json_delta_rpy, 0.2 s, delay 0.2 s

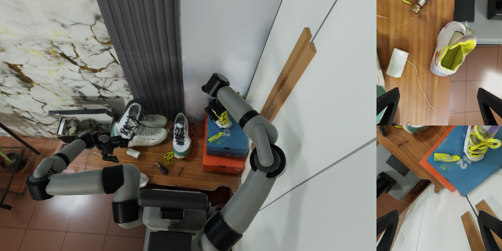R 407 -144 541, 4 -1 -100, 69 -73 3, 89. L 311 345 232, -13 -35 -93, -99 0 14, 89. Camera -117 -41 1346, 49 3 -87, 8 -100 1

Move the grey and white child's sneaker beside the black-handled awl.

{"left": {"position": {"x": -4.7, "y": 2.4, "z": -10.8}, "rotation": {"roll": 1.1, "pitch": -2.7, "yaw": -4.6}}}
